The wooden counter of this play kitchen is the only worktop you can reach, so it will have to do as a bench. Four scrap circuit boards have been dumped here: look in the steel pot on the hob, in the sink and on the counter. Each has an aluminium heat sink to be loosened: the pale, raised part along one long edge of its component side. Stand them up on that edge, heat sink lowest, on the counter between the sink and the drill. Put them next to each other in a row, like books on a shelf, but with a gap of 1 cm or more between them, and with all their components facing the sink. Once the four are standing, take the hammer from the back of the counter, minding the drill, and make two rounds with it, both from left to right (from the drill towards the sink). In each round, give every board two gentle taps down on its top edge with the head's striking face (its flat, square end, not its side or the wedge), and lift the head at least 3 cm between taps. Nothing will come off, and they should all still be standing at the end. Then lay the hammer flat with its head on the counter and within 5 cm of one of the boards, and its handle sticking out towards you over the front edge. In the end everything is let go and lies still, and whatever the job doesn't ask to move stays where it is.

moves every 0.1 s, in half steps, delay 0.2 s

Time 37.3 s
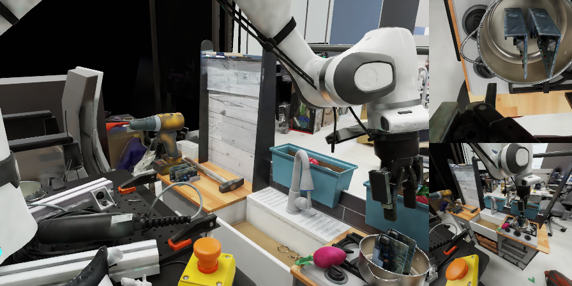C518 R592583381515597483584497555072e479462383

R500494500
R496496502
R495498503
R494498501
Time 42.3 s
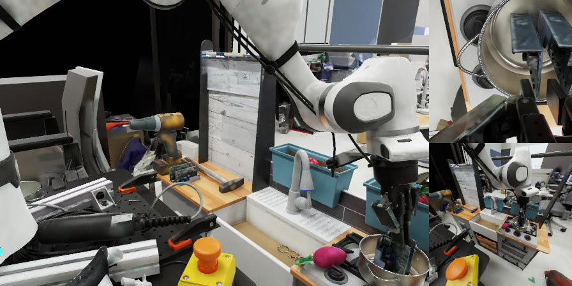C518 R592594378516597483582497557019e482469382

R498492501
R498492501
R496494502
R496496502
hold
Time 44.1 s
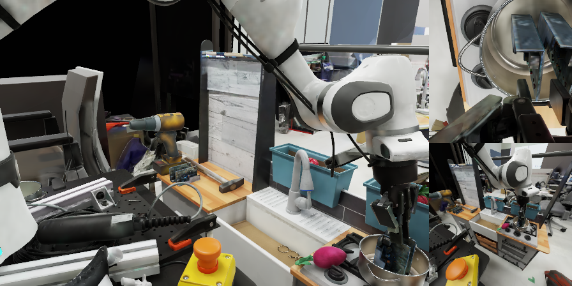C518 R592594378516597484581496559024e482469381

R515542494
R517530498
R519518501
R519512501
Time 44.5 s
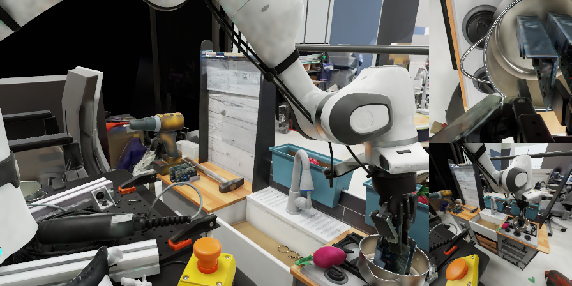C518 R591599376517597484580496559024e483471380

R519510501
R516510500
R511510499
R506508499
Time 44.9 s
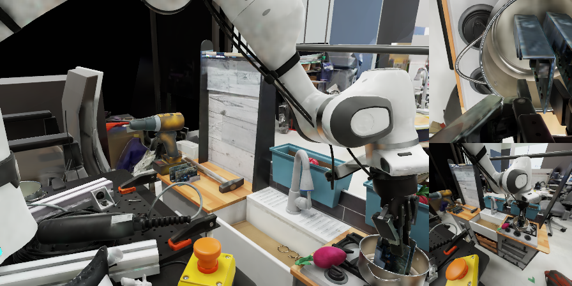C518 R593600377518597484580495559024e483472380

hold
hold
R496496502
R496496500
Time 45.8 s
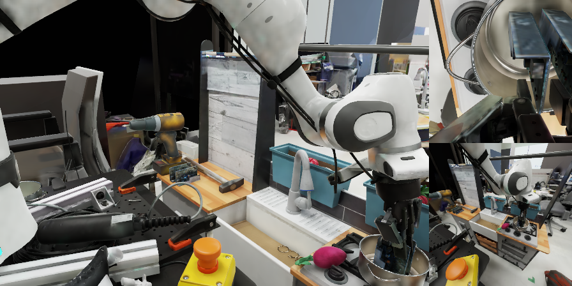C518 R594601377518597484580495560024e484475380

R496496500
R497496499501500502475
R497496499501500502475
R497496499500500500478
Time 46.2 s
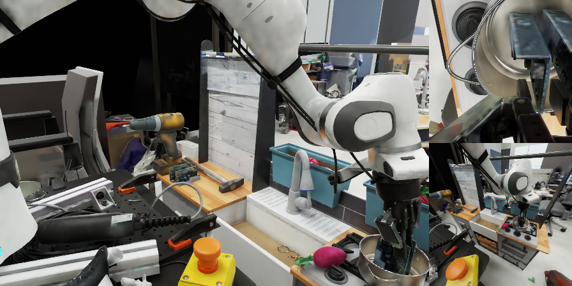C518 R594601376518597484580495560022e484475380

R498498501500500500488
R497500499500500500495
R497500499500500500495
R497500499500500500495
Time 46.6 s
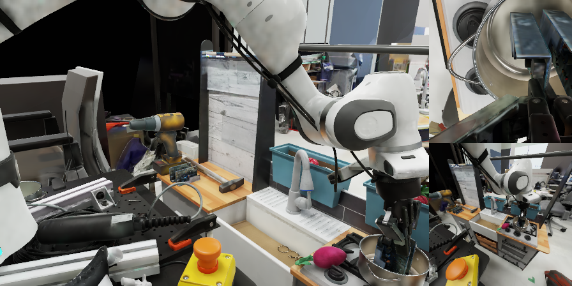C518 R594601377517597484580495559005e484474380

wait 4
R494478497
R489458492
R485426490
R484400488
R479376491
R472360495
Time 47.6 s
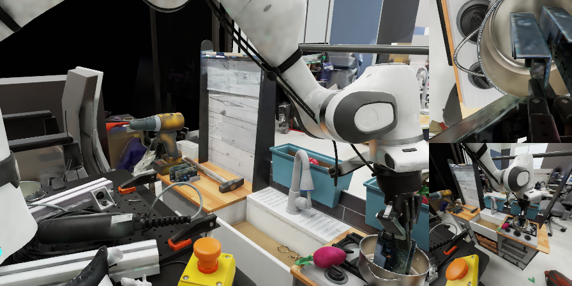C518 R594594376518597485580494559005e482468379

R431386524
R391418555495502503495
R355456581494504501495
R339478593494508501495
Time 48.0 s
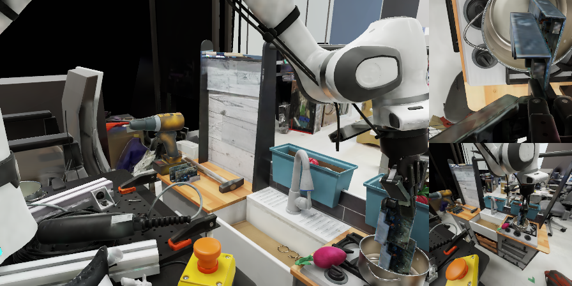C518 R589576379518598487580493560005e475454380

R339488597494510497495
R347490595495510496495
R359496597494512494495
R370500600496512493495
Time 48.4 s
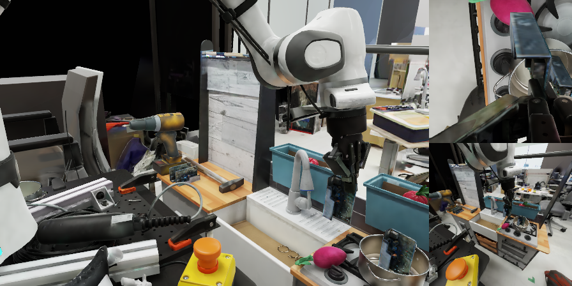C518 R565575397514598486581497558005e463442388

R384508609496512493495
R395516616497512490495
R407522621497512490495
R415528624497510490495
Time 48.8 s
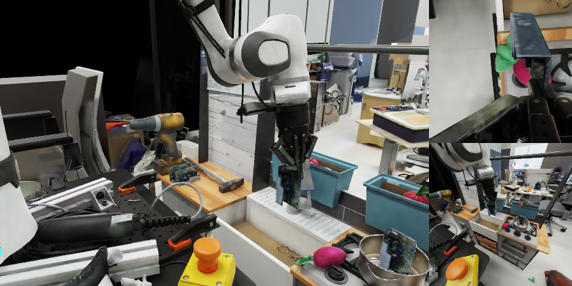C518 R543577416512598484584498555005e452437395

R422530624497510490495
R427536626497512490495
R429542630497512490495
R430546634495512491495
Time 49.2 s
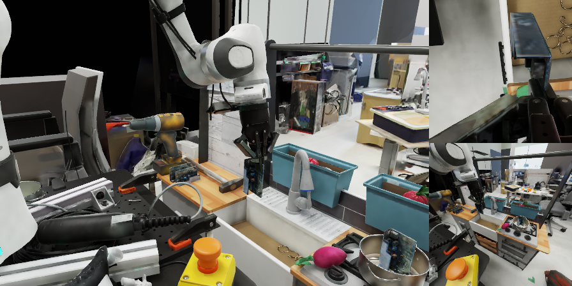C518 R526581436513598484585497552005e444437403

R431548640495512491495
R434550646496514493495
R439560647496514493495
R444572649498512492495e465594587
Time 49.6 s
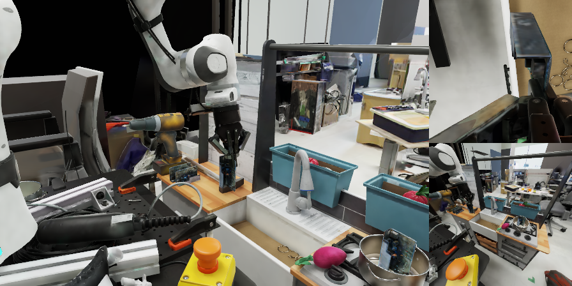C518 R510586456513598483587497549005e438442412

R464590631498510492495
R480604618498508492495
R504604582497508495495
R518596554499508494495
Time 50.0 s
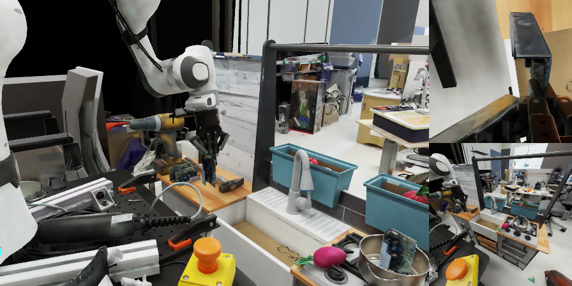C518 R498596475513598483588497547005e433451421

R529572532499508494495
R529552523499506494495
R527534524502506495495
R524526523502506495495
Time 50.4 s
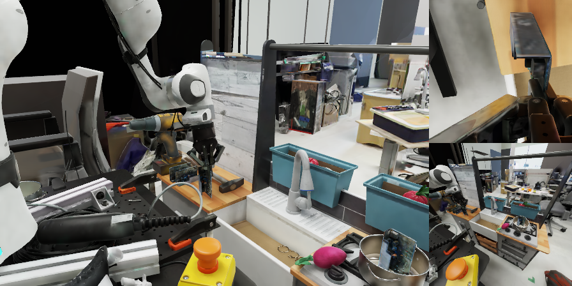C518 R497607479513597481588497547005e433461427

R522520520503506496495
R519516519503506496495
R519514517503506496495
R519514517503506496495
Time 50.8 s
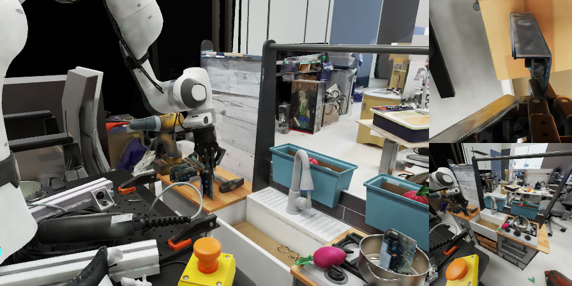C518 R498608480513597481589497546005e434463428

R518514515503506496495
R518514515503504496495
R515514515
R510510510
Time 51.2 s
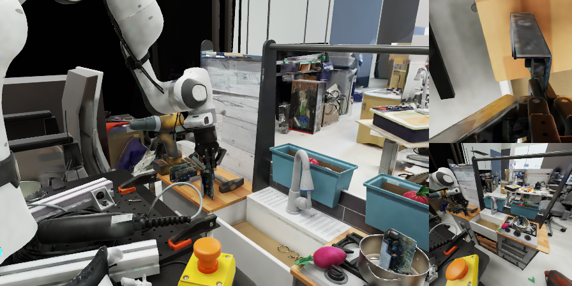C518 R499609480514597481589496545005e434464428

R506506506
R501506502
R499506498
R499506498
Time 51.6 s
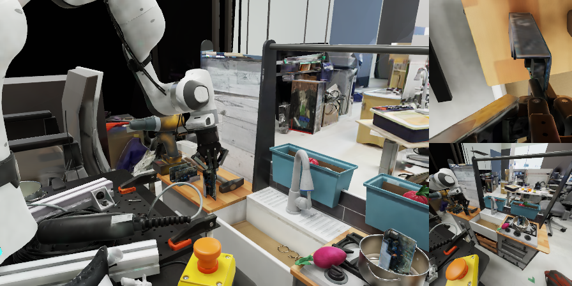C518 R500610482515597482589495545005e435465428

R499506498
R499504498
R499504498
R499504498
R499504498
R499504498
R499504498
R499502498499500498533
R500500500499500498533
R500500500507500505532
R502492504518498508522
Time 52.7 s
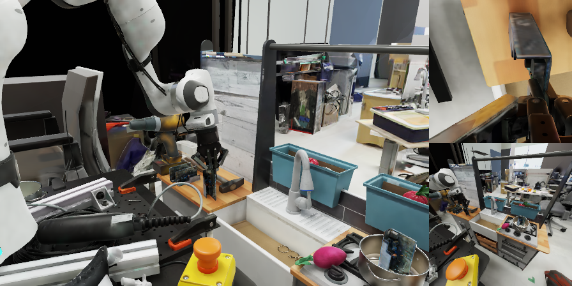C518 R500611481514597481590495544016e435466428

R505484504535498518512
R506478499547496524500
R504470491557494530500
R502460487563492532500
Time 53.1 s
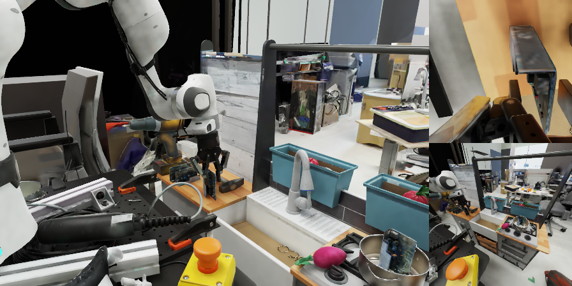C518 R500615483508599493590495543038e443466424

R500454487567492532500
R496454489569490531500
R494462489568490529500
R493474495568490529500
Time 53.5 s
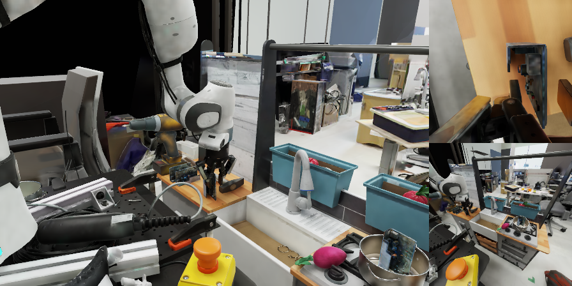C518 R501614483489596527591499541038e464466406

R491490500569490526500
R488502507569492526500
R483512514570492528500
R481516519573490529500
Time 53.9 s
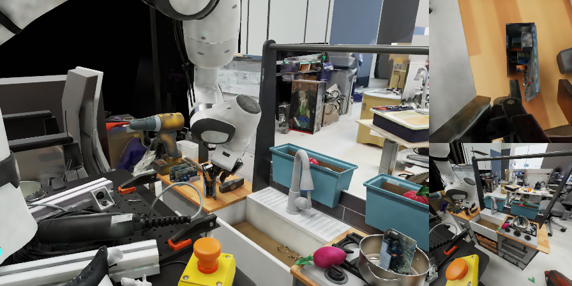C518 R502612481474578556591500542038e483477378

R484516525569492526500
R487516526564492522500e497650431
R487514526552492515500e490612469
R485508526540492510500
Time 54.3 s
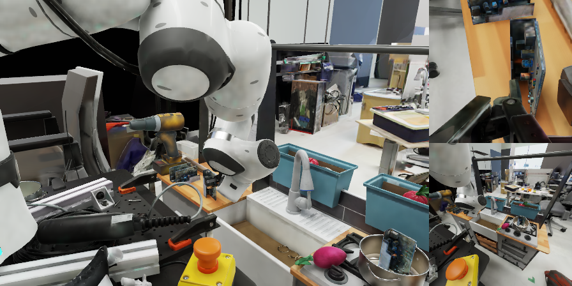C518 R501614481463550578591501542038e489498358

R482500526525492504500
R481492524513490500500
R481488515508490498500e502494517
R481486511503490496500
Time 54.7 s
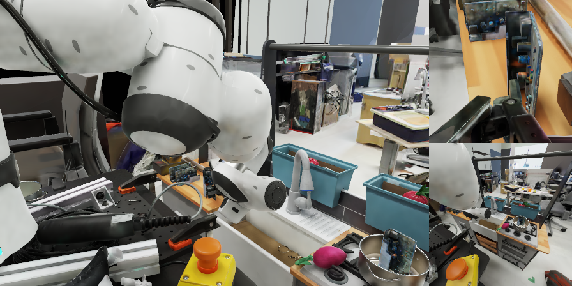C518 R501617483461535585591499542038e488511353

R479488507503490496500
R473490505500488496500
R477494504500490496500
R484496500498492496500
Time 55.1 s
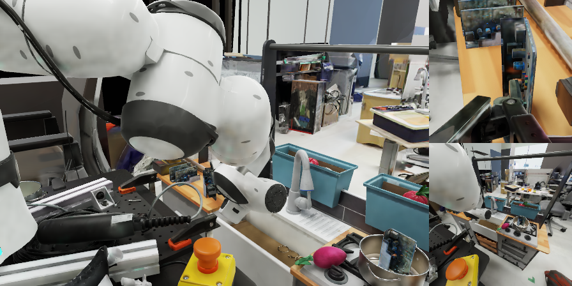C518 R501616484460532586591498542038e487512354

R490498494496494497500
R494500489
R496500489
R495500491
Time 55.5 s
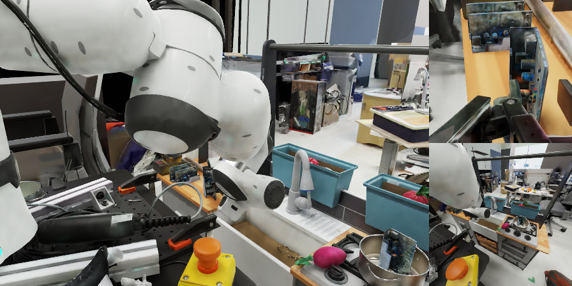C518 R499615485458533585589497545038e488510356

R494500494
R495500498
hold
hold
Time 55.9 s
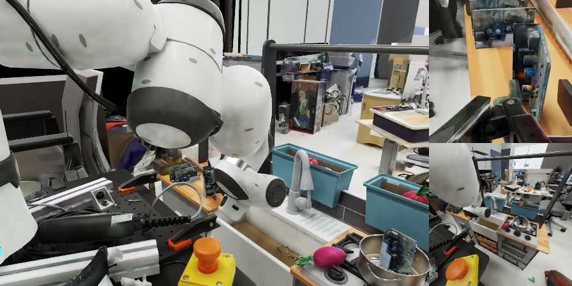C518 R499615484458534584589497546038e488509356

hold
hold
hold
hold
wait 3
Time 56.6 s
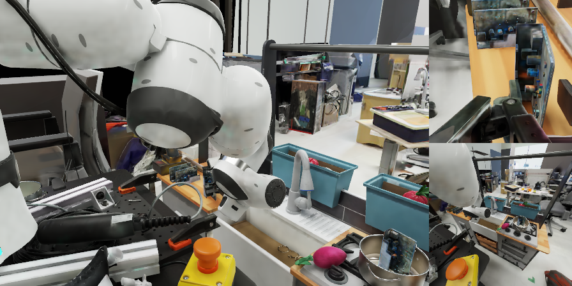C518 R499615484458534584589497546038e488509356

hold
hold
R502500504500502500462
R502500504500502500462
R501500502500502500465
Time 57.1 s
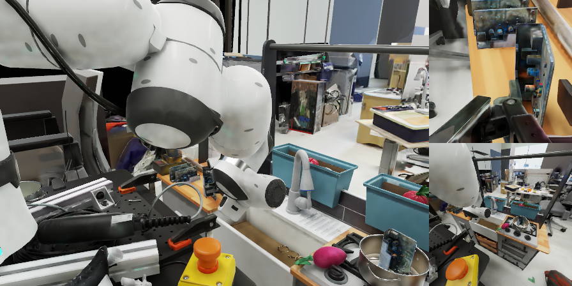C518 R499615484458534584589497546035e488509356

R501502502500502500475
R501502502500500500485
R501502502500500500495
R501502502500500500495
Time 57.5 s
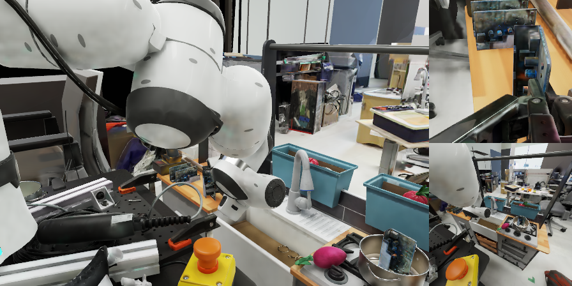C518 R499615484458534584589497546005e488508355

R501502502500500500495
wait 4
R504484498498494492495
R504464495495486482495
R497450499492470464495
R488440500486458449495
R477450508482446437495e503356580
R466464514477440428495e495352603
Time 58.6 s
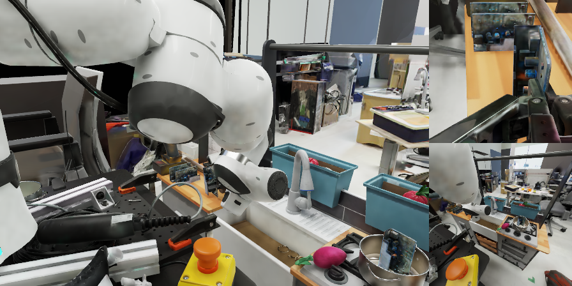C518 R500610485456539581585488552005e488503358

R461480517475438425495
R462488514473436421495
R466492509474436423495
R472492504476438422495
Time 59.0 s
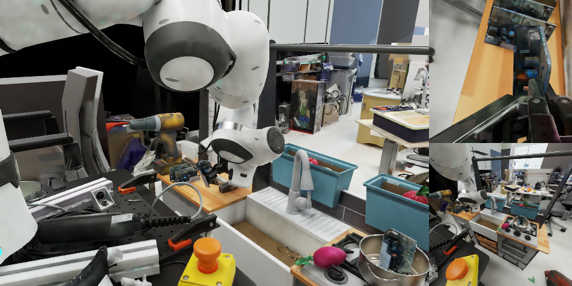C518 R495606492453560565561469573005e488489370

R479492503476438422495
R481492503477438424495
R483494507477438424495
R485492510478440423495
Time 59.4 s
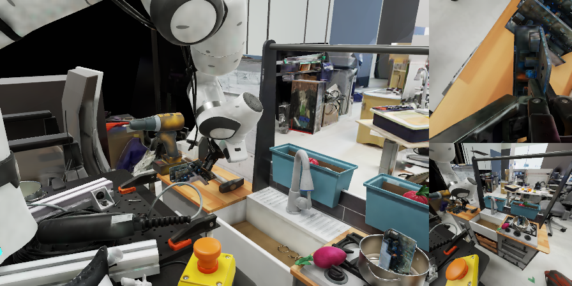C518 R489606496463581546524461589005e481476388

R487494514478442423495
R489494517478442423495
R490494519479444425495
R491494525482444425495
